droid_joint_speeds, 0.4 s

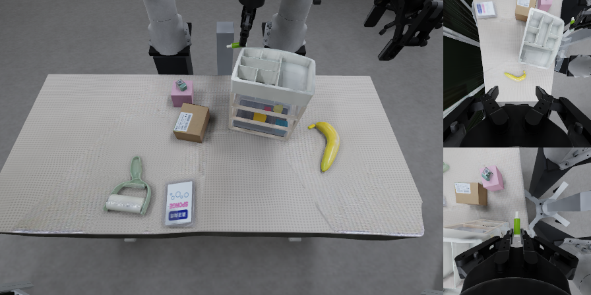R joints 21 -28 40 -157 13 132 102, 211 46 194, 9 -11 -99, -98 16 -11, 17. L joints -1 -14 2 -119 0 105 47, 485 258 395, 0 0 -100, -100 3 0, 85. Camera 841 -27 659, -45 0 -89, 0 100 0

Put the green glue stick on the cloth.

[-0.13, 0.07, -0.28, -0.13, 0.58, -0.09, 0.51, 1.00, 0.00, 0.00, 0.00, 0.00, 0.00, 0.00, 0.00, 0.00]
